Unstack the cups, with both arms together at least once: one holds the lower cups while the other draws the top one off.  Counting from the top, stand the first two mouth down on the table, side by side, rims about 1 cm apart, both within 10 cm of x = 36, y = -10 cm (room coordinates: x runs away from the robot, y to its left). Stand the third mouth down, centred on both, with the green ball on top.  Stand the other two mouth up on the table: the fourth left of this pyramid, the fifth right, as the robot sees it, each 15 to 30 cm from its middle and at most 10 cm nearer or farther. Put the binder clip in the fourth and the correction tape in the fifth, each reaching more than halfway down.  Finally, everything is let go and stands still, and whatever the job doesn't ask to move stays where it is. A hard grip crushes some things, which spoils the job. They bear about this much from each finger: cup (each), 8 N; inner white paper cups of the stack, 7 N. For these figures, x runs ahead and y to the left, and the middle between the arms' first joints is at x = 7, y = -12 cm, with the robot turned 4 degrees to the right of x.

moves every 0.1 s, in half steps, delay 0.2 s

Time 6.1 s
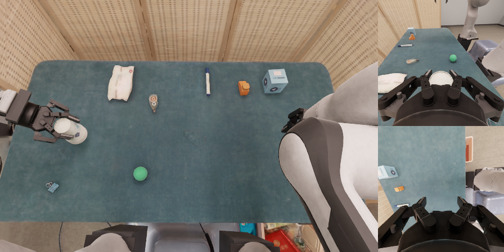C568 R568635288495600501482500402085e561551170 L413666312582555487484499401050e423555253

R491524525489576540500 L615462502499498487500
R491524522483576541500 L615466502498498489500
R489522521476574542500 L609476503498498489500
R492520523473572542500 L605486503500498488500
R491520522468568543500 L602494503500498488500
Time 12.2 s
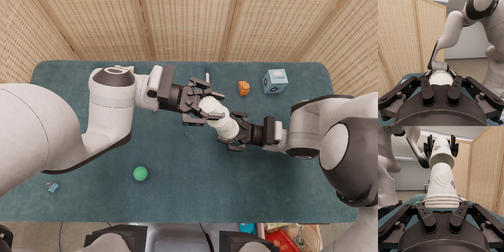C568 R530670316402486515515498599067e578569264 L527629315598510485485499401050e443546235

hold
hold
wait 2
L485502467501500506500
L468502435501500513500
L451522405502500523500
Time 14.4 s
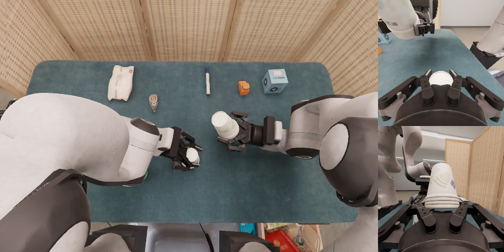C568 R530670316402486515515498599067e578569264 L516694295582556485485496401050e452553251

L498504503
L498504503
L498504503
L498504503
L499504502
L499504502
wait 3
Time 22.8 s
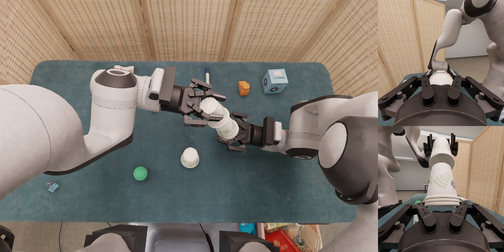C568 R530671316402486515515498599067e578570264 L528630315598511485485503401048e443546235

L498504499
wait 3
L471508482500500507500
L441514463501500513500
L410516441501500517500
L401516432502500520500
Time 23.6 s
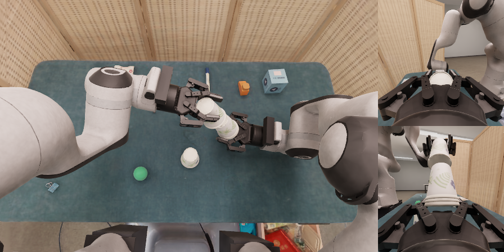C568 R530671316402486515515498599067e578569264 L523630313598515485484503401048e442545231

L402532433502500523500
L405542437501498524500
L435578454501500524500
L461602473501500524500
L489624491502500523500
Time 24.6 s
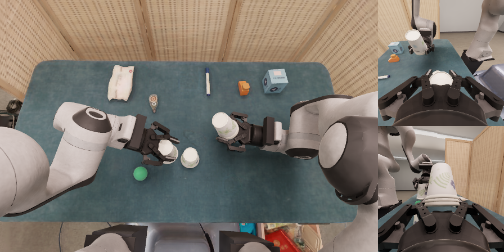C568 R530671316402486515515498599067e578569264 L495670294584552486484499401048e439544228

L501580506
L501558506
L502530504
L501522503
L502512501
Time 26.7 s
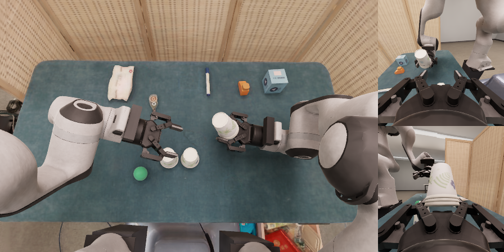C568 R530671316402486515515498599067e578569264 L502651300594532486485502401072e439545228

L591502569499500476500
L588498563499500476500
L581504533500500488500
L580508508
L568506493
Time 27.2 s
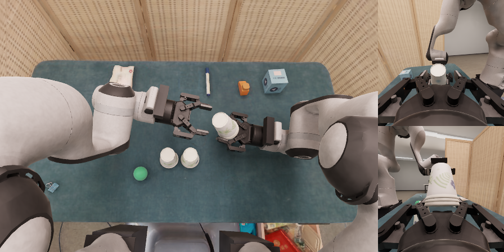C568 R530671316402486515515498599067e578569264 L524650315598513485484503401072e445550247

L555504495
L533506500
L525504502
L513502501
L505500503
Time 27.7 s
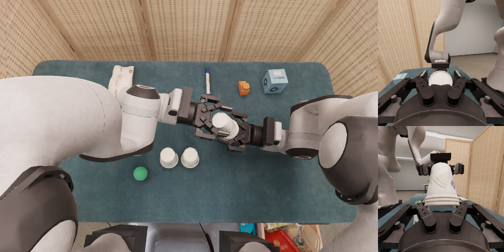C568 R530671316402486515515498599067e578569264 L539652313598513485484504401072e450552250

hold
hold
L499500502500498500474
L499500502500500500474
L500500500500500500477
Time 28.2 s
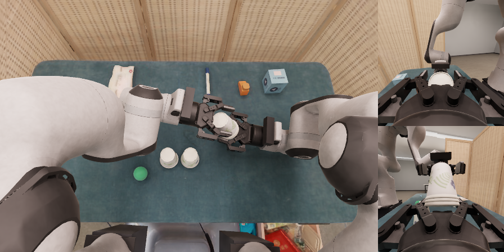C568 R530671316402486515515498599067e578569264 L540652314598513485484504401069e450553250

L500500500500500500487
hold
hold
hold
hold
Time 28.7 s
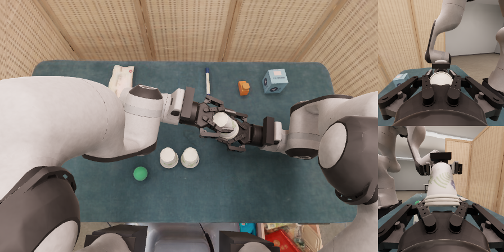C568 R530671316402486515515498599067e578569264 L540652314598513485484504401046e450553250

R500502500502500501510
R500502500502500501510
R500504500500500500507
R499510502
R499508502
R499506502
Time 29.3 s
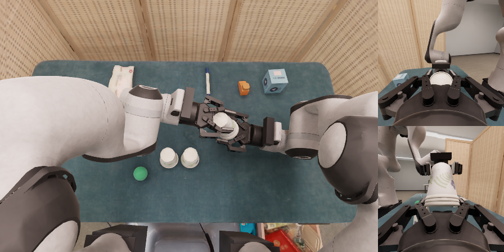C568 R530671316402486515515498599077e578570265 L539652314598513485485504401046e450553250

hold
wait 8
R500500500500500500490
R500500500500500500490
R500500500500500500493
hold
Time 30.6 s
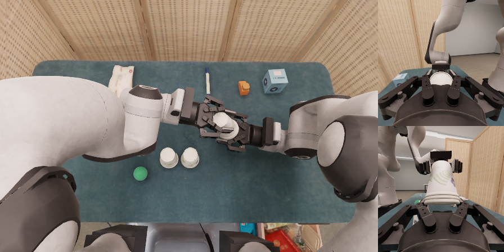C568 R530672316402486515515498599070e579570265 L540652314598513485485504401046e450553250

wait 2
L496494500
L493488500
L484470499
L475456498
L468444499
L465442499
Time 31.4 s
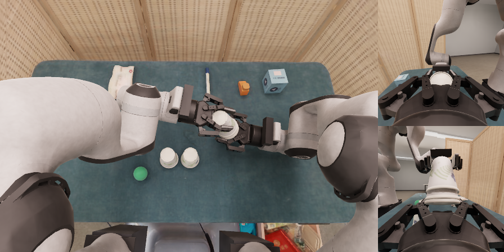C568 R530672316402486515515498599067e579570265 L538648314598513486485504401046e449551247

L466442497
L466444497
L471454498
L477464499
L488484497
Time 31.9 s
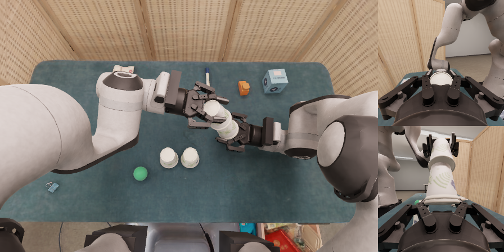C568 R530672316402486515515498599067e579570265 L529632315598513486485504401046e444546236

L496496495
L498502496
hold
hold
hold
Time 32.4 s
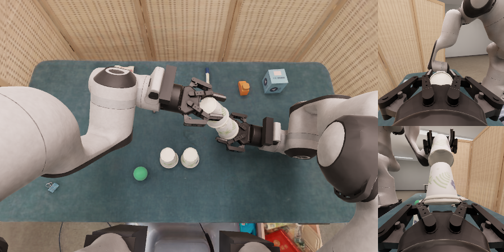C568 R530672316402486515515498599067e579570265 L528630315598513485485504401046e443545231

L471498475500500507500
L447496450502500515500
L416498423503498525500
L410502414501498532500
L425550431501500536500
L447588450503500537500
L480624480502498534500
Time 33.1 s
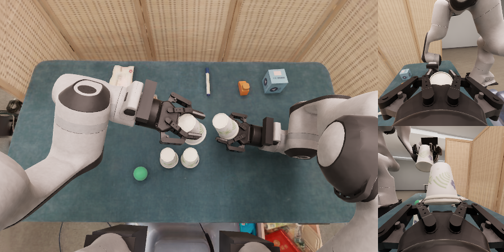C568 R530672316402486515515498599067e579570265 L511631300593533486484502401046e438542213

L496628495502498530500
L504622505502500520500
L504616505501500513500
L501586506501498506500
L504562505
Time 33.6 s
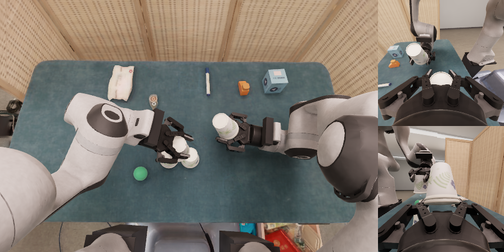C568 R530672316402486515515498599067e579570265 L505661295582556487484500401046e440543217

L504532505
L502524504
L503510502
L503504502
L502504501
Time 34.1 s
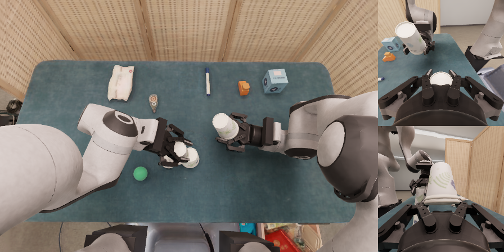C568 R530672316402486515515498599067e579570265 L506674295581557487485500401046e443544230

L502504501
hold
hold
hold
hold
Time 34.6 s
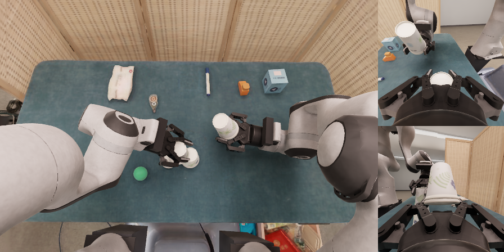C568 R530672316402486515515498599067e579570265 L506674295581558487485500401046e443545230

hold
L499500502500500500526
L499500502500500500526
L500452500500500500523
L500400500500500500514
L512380515499502478505
L523400527496502457500
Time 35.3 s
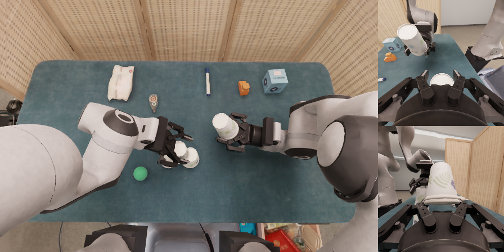C568 R530672316402486515515498599067e579570265 L506669296581558488485500401070e443544230

L542458560494502449500
L562482582497502453500
L577494577498502458500
L571498567499502464500
L570498532500500481500
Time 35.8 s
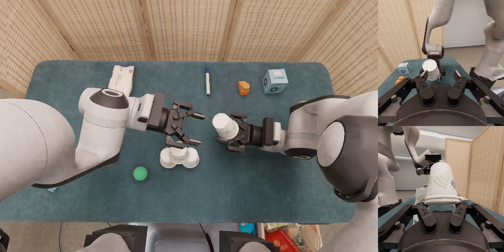C568 R530672316402486515515498599067e579570265 L518652309596525486485503401072e443546236

L574500507
L563502490
L549500493
L529502499
L523502498
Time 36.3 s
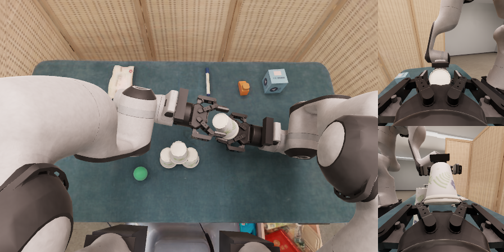C568 R530672316402486515515498599067e579570265 L536653314598513486485505401072e448552250

L513498499
L502496501
L496496502
L497496501
L497496501
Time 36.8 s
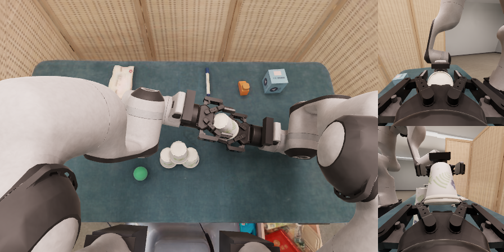C568 R530672316402486515515498599067e579570265 L540654313598513486485505401072e450553251

L497496501
L497496501
hold
hold
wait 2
L498500499500500500473
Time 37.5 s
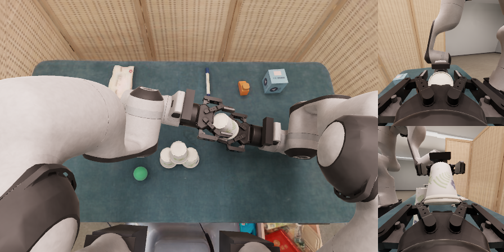C568 R530672316402486515515498599067e579570265 L540653313598513486485505401072e450553251

L498500499500500500473
L501500498500500500476
L501500498500500500486
L500500500500500500495
hold
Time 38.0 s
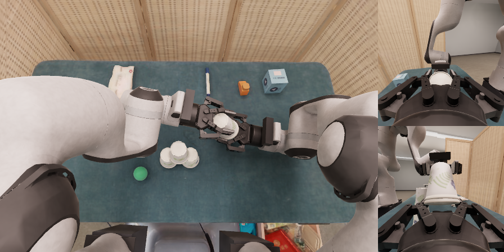C568 R530672316402486515515498599067e579570265 L540653313598513486485505401047e450553251

hold
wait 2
R499500502500500500510
R499500502500500500510
R500504500500500500507
R503508499
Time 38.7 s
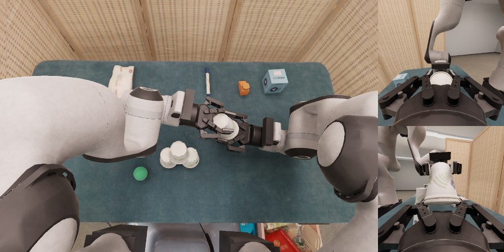C568 R530672316402486515515498599073e579570265 L540653313598513486485505401045e450553251

R503508499
R503506499
hold
hold
R501502498500500500489
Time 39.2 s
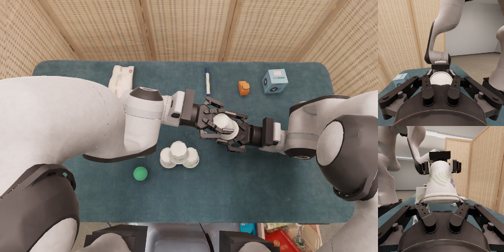C568 R530673316402486515515498599077e579571266 L540653313598513486485505401045e450553251

R501500498500500500489
R501500498500500500493
hold
hold
hold
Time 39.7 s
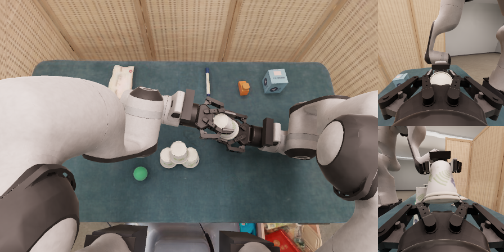C568 R530673316402486515515498599067e579571266 L540653313598513486485505401045e449552249

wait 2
R500502500 L497494501
R500504500 L494488498
R504508500 L484470499
R507514500 L474454500
R509516501 L468442499
R509516501 L468442499
R509514501 L468442499
R509514501 L466442497
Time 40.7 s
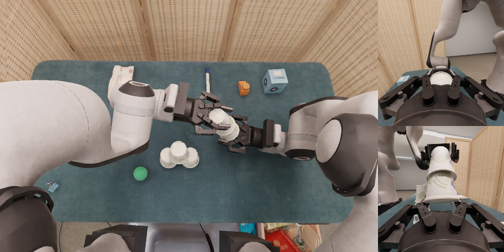C568 R531676316402487515516498599067e580573267 L535643314598513486485505401045e447549244

R529508495506500499500 L457464501481498504500
R548504488511500498500 L446488506461496509500
R542500486544504483500 L464510508435492513500
R516502489577506468500 L491512504416488518500
R492500490587502460500 L511516502412486520500
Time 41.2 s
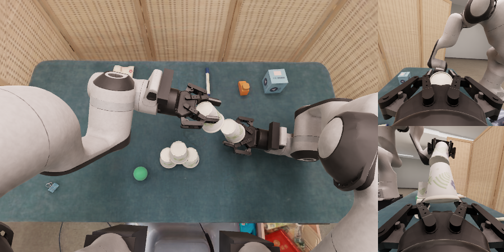C568 R539678315402488515517487598067e582574267 L524635315598514486489482402045e443546236

R493498489586500462500 L508516505411484522500
R503504488586496465500 L503516507412484520500
R505506484586494465500 L504516505412484520500
R501504487585488464500 L506516506412482520500
R499500487585484464500 L504518505413480521500
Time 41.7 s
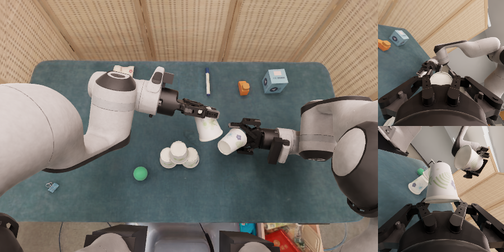C568 R540679312402512514497412548067e579563257 L525640315597521485513410458045e443547237

R500500488585480464500 L504516505413478521500
R503504488585478464500 L504516505412478520500
R502504485582472464500 L504516505412478520500
R501502487582468464500 L504518505413476521500
R500502488579464465500 L506516506413474521500
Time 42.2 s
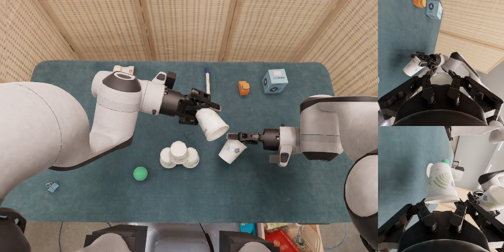C568 R541679310406531513466410474067e574555248 L525644316596526486529411535045e444547239

R501504487578462467500 L507516504414474519500
R503504488576458465500 L505516503414474519500
R505502489575456467500 L505518503416474520500
R496514491558462473500 L510526504438480515500
R491530492543470480500 L512538503459484509500
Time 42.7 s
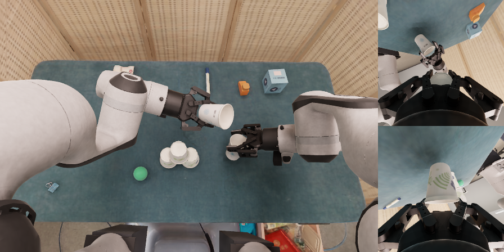C568 R541680307415551511469468410067e570550238 L526649317594532485523475594045e445548242

R486550496523484491500 L522566499479492503500
R483554501 L530582498
R491544504 L531576500
R497526508 L522558502
R501506506 L510522504
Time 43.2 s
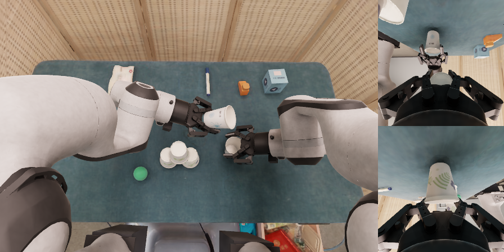C568 R538690305419558510484496401067e568550240 L532667316593533485516502599045e449553250

L503504502
L501496503
hold
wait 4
R500500500501500498518
R500500500501500498518
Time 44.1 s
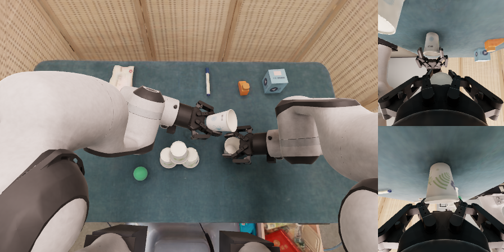C568 R539691305419558511484496401067e568551242 L533669316593533485515501599045e450555255

R500468500498500499515
R500436500500500500506
R526406512
R549402519
R566404527502500501500
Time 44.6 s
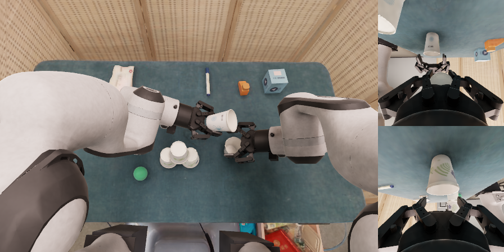C568 R539683307420558512484497401085e568549236 L533669316593533485515501599045e450555255

R562404530
R527406522
R498406515500498500500
R473432505
R473458497501500498500
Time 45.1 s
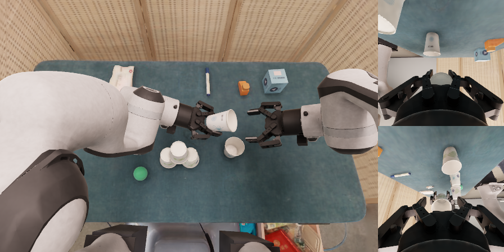C568 R551657314419558513483499401085e568544221 L533669316593533485515501599045e450555255

R486488496
R498496499
hold
hold
hold
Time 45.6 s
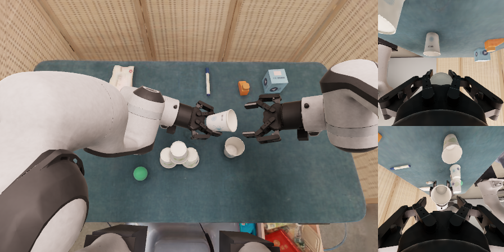C568 R547649314420558514483500401085e566543214 L533669316593533485515501599045e450555255

hold
R475518506
R449534510
R437544514
R446538513
R468522510
R475518506
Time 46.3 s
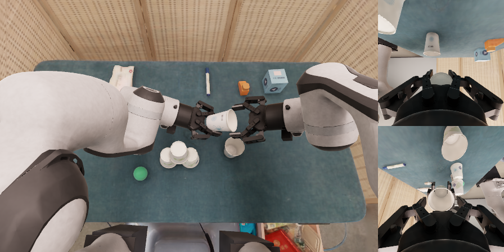C568 R537656316420558513484499401085e565543218 L533669316593533485515501599045e450555255

R488510504
R496504502
hold
hold
hold
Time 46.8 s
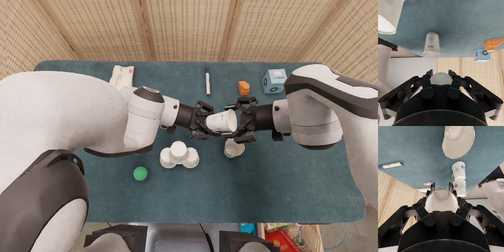C568 R533659317420558513483499401085e565544220 L533669316593533485515501599045e450555255

R499500502500500500483
R500500500500500500483
R500500500500500500486
R500500500500500500495
hold
hold
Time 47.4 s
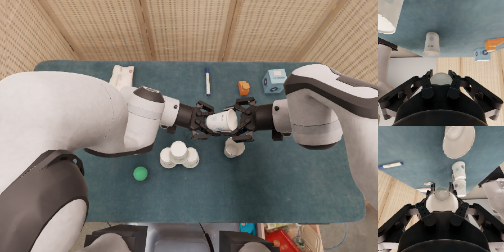C568 R533659317420558513483500401067e565544220 L533669316593533485515501599045e450555254

hold
L500500500500500500517
L500500500500500500517
L471484505500500500514
L440468509500500500505
L402448509502502504500
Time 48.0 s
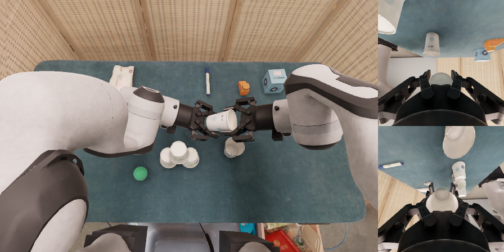C568 R533659317420558513483500401067e565544220 L532669316593533485515501599059e450555253

L389444503504502509500
R467484496498500485500 L386448497505502518500
R434468492494500468500 L386454489509504523500
R393454486493500448500 L385458487510506525500
R385456484491500442500 L384458488509504527500
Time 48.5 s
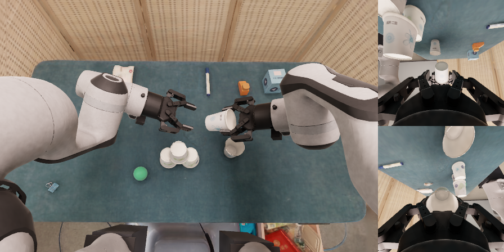C568 R529657317423563513483500401067e563544218 L506657318590542487516498599062e442548241

R384476488490502441500 L383464483509504527500
R387488495489502443500 L382472477509506527500
R433498500494502465500 L432488483505504515500
R431502504495502466500 L432498481505504515500
R465504504496500476500 L462506485504504512500
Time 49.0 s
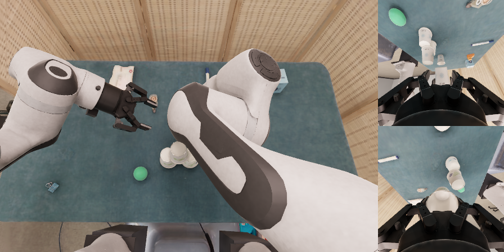C568 R499649313461592506484500401067e555543207 L476648315577563488520493598062e436543222

R413500499495500464500 L422498477507502519500
R400506493493502458500 L405506463508506524500
R371514491493502451500 L376522452510506530500
R365524485495502473500 L387532447509506527500
R384532488498502492500 L396542448509508527500
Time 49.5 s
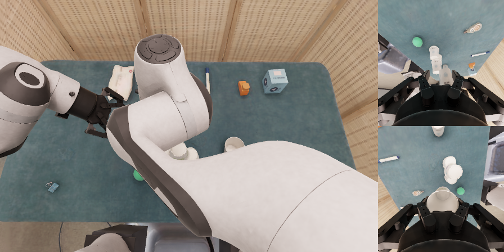C568 R478650311492600501484500401067e550545220 L455649309564576490526491596062e435543213

R393550482 L397546446509508527500
R390562475 L395546445509506527500
R414590483 L396544444507506526500
R439610495 L398544445507508526500
R473622502 L395546445507508526500
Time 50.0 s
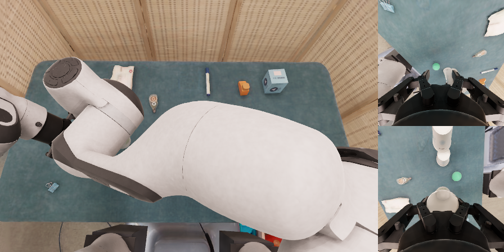C568 R448663304500600499484499401067e540555243 L426660295542590493534491594062e436543202

R486618503 L395546445507508526500
R498588506 L398546445506508528500
R497566505 L395544445506508528500
R496538502 L398544447506508528500
R496526500 L398544447505508527500
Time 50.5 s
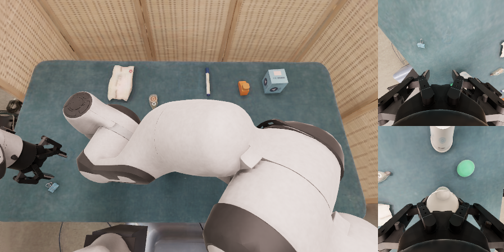C568 R443692304500600499483499401067e531567256 L399672280519598497542495590062e438544199

R496512502 L419538460503508521500
R496504502 L437530469502506515500
L469514485502502508500
L489504495
L503500502
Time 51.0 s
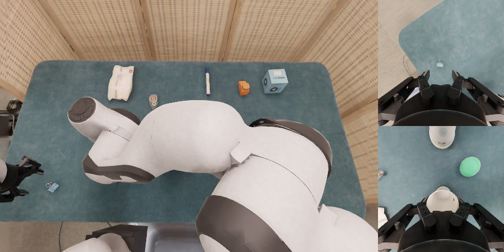C568 R442696304500600499483499401067e530570257 L378681270501600500548500588062e437543203

hold
hold
hold
hold
hold
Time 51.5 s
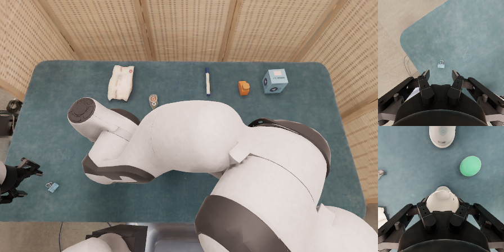C568 R442697304500600500483500401067e529570257 L377681269500600500548500588062e437543204

hold
R500500500500500500513
R500500500500500500513
R500480500500500500510
R500458500
R502438497
R505434496
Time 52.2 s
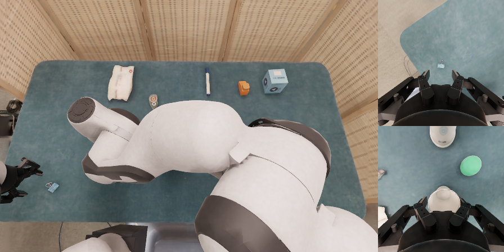C568 R442694305500600501483501401080e530569257 L377681269500600500548500588062e437543203

R516450515498472499500
R530466535498444499500
R538480555497432501500
R537484557497426501500
R538492560498420499500
